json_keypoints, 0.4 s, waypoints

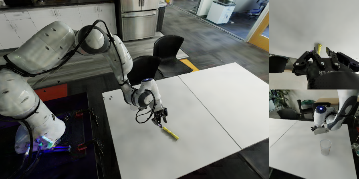R 640 -98 46, 22 -45 -86, 90 44 0, 50. Camera 295 -441 849, 25 64 -72, 94 -35 1
{"arm": {"points": [614.2, -43.4, 149.8, 608.7, -113.0, 46.1, 671.9, -82.4, 46.0]}}

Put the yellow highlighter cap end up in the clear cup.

{"arm": {"points": [616.7, -52.2, 137.5, 611.4, -121.4, 33.6, 673.9, -90.7, 33.3]}}
